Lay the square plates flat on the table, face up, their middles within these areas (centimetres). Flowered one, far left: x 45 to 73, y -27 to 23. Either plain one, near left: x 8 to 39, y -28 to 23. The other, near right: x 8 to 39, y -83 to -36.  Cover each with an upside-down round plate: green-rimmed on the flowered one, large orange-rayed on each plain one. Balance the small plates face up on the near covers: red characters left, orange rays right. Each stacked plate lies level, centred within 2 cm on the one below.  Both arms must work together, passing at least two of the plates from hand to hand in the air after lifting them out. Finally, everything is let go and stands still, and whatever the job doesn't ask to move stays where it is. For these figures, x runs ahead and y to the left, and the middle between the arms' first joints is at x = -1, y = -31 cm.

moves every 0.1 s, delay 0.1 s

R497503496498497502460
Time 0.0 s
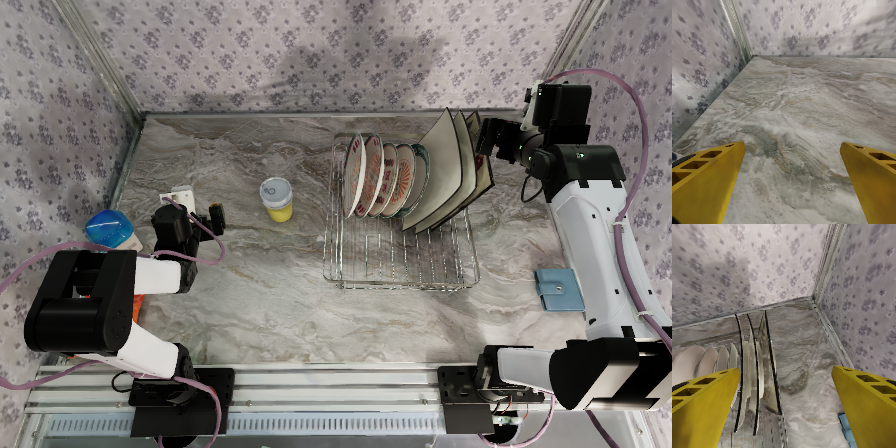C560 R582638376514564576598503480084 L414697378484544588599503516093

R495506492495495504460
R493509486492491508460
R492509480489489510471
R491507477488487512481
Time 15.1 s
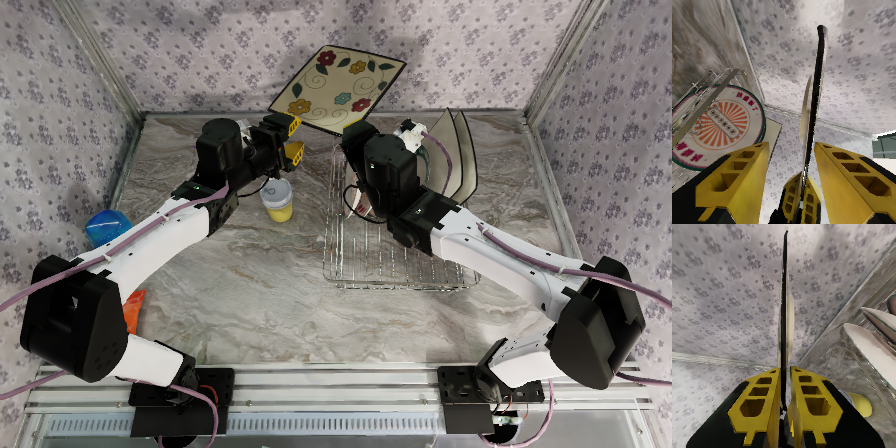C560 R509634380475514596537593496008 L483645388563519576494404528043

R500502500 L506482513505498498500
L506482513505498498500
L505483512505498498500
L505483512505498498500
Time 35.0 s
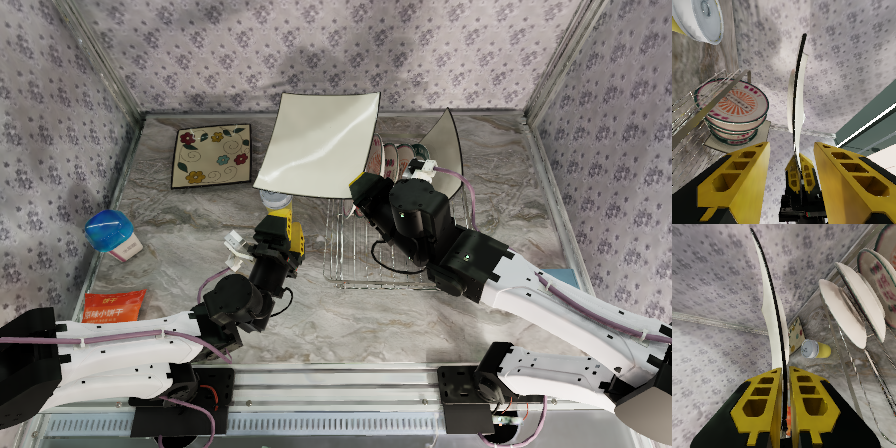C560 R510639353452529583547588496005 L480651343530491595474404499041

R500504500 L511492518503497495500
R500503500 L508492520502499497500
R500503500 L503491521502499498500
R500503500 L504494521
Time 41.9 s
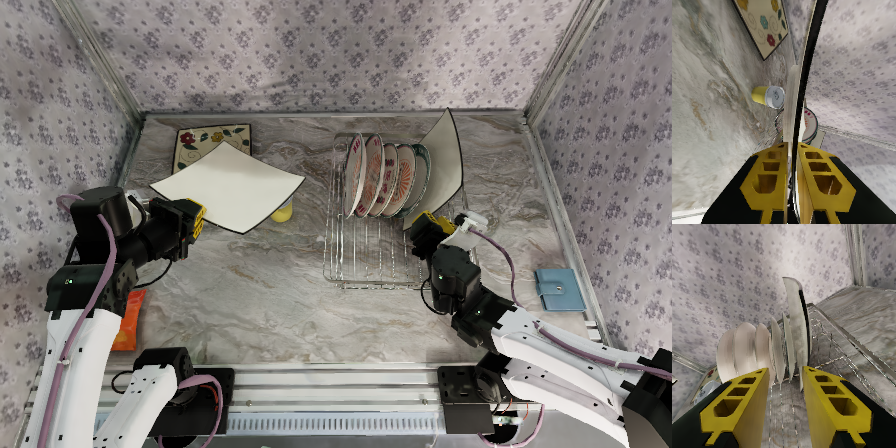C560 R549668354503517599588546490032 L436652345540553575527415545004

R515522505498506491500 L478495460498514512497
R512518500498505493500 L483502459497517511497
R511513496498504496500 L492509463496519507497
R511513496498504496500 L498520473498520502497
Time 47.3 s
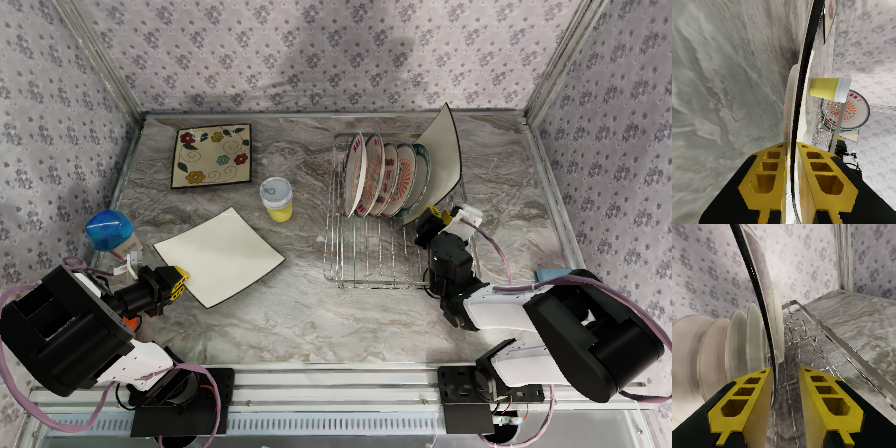C560 R554680365509518598592537485010 L418701335560555558539417540015

R499489507503501501485 L483531490472495527507
R501492506502502500500 L482526491476496525515
R503494504501503500500 L482521493481496522510
R503493503500503498500 L479514491487497517506
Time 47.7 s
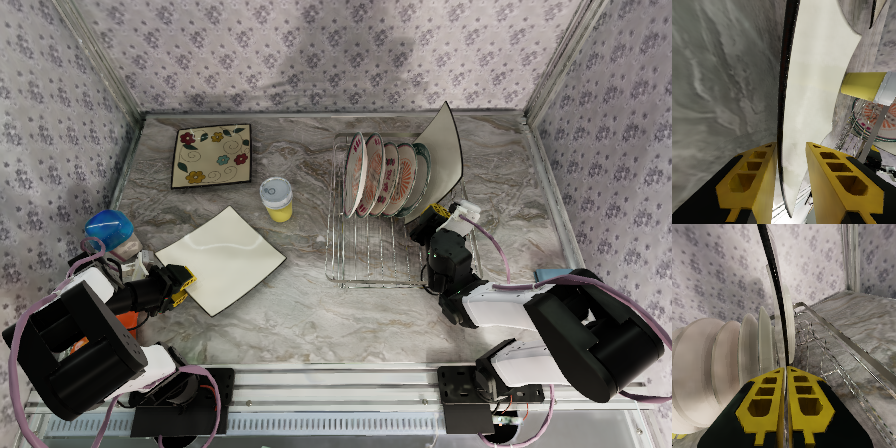C560 R553679365508517598591538486000 L419706333553572546550431552030

R502491502499503495500 L478507489492497513500
R500486501498502493500 L476495486494497511500
R497482500498501493500 L474486484494498510500
R501475499498500495500 L478472491497501515500
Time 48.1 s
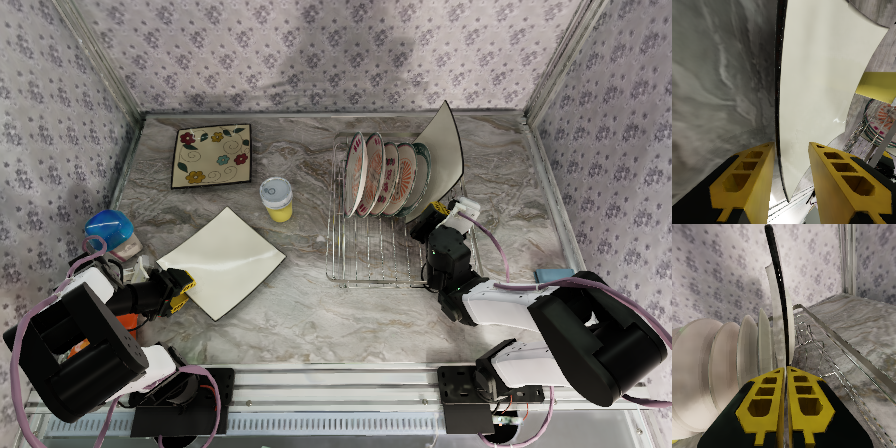C560 R554677366511518598593533483000 L417705330550575544550434556031

R505472498498499496500 L484463497499504519500
R514469496497498497500 L500461507503509523500
R519469496495497497500 L511463515505512524500
R518472497494496497500 L518472517504511521500
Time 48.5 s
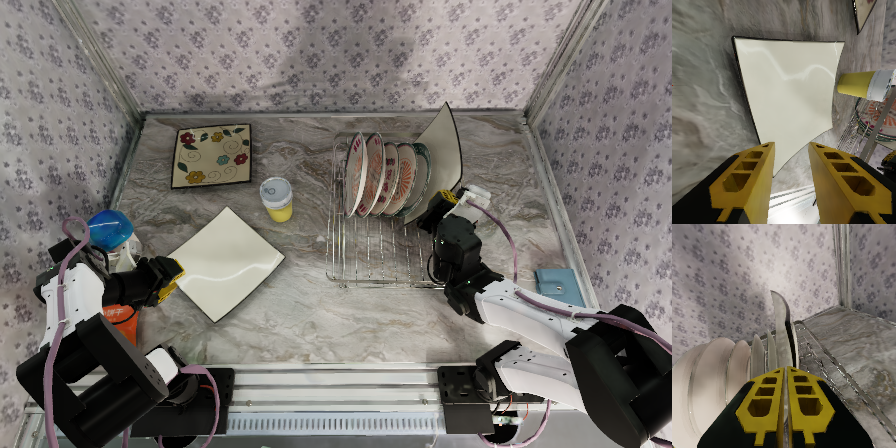C560 R559662366512515598593534483000 L422690334546576546566436539031

R517474497494496497500 L514478519504506519500
R515479497494496498500 L510482521505503518500
R509480496494493499500 L509482525508501518500
R504479496495492500500 L509479530512501519500
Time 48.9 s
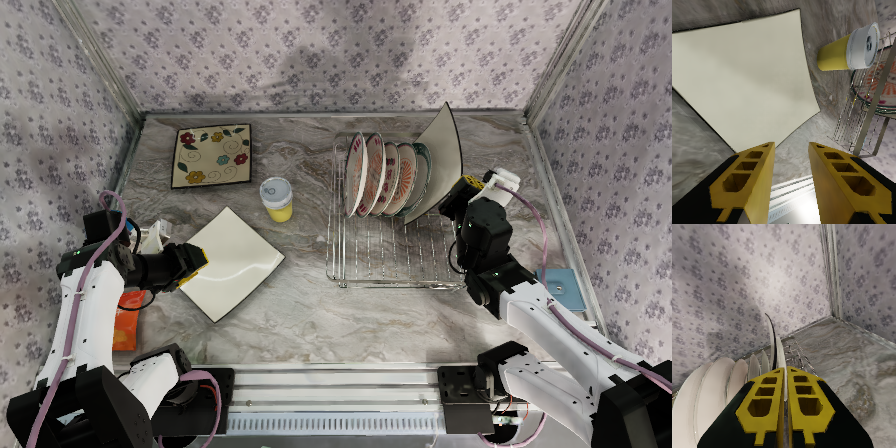C560 R566654366515516597592533480000 L433685335549578539575439527031

R502477496495492500500 L509475535516500519500
R497484496496492500500 L499478534515496516500
R504485495495493503500 L501477536517495515500
R512486495495494506500 L505475537518496515500
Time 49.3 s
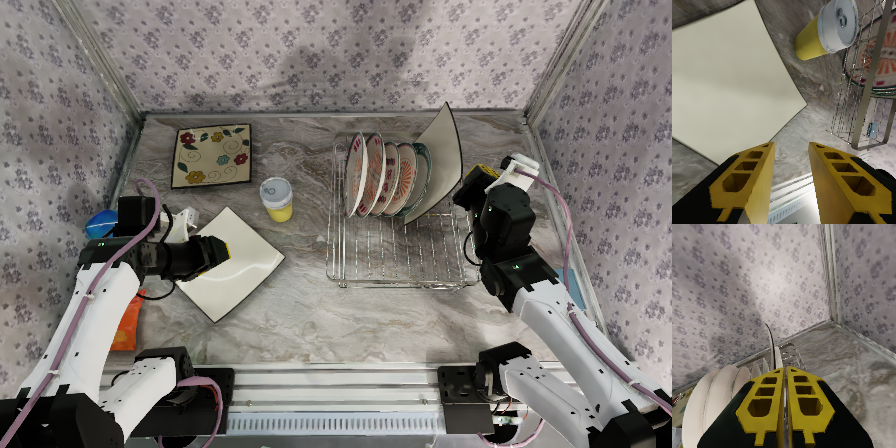C560 R571647366513520597593533481000 L443682338548579538581443513031

R520479495495495509500 L514471540521499515500
R512480494497494509500 L509472539520496513500
R513486494497494511500 L509473541521494513500
R517494493496495512500 L512473542521494512500
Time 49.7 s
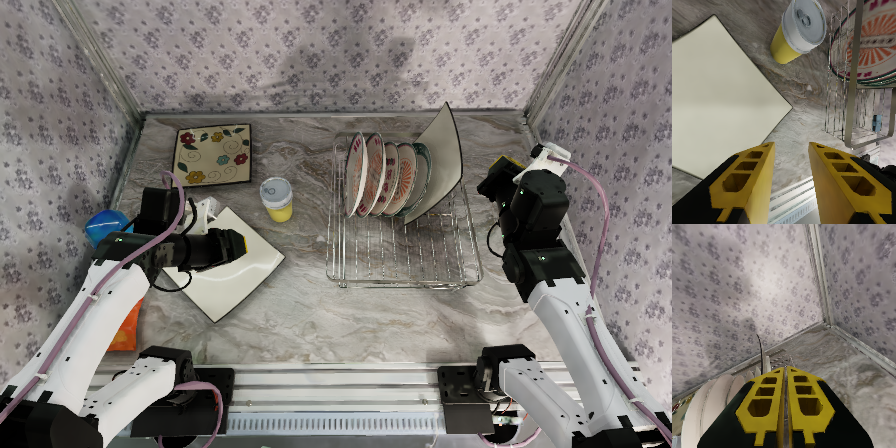C560 R579641366514522597590537479000 L451678341548578540585447500031

R527495494495498514500 L520470543523496512500
R517494494497497512500 L513470542522494510500
R514497496498495514500 L514468543523493509500
R516504497497495515500 L518467543524493508500
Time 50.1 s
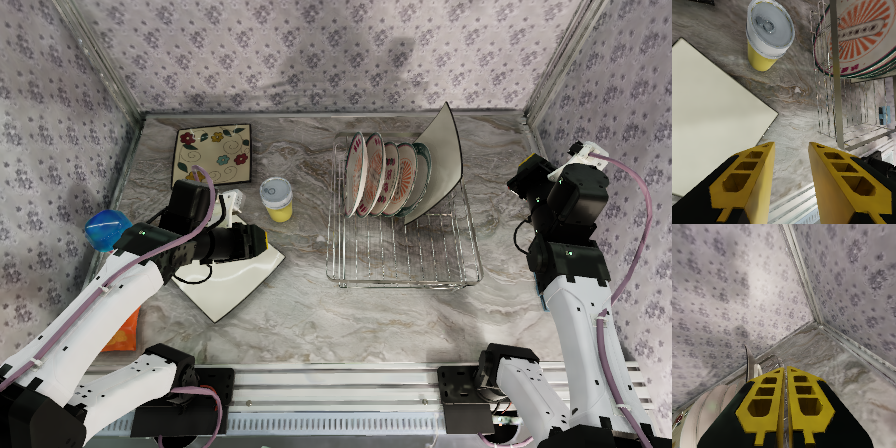C560 R592640365517526595585544472000 L461675343548577541587453486031

R524507498496497517500 L525465544525495508500
R516504499498496515500 L520466541524494506500
R511507500499494515500 L520465541525492505500
R511511499500493515500 L524464541526493505500
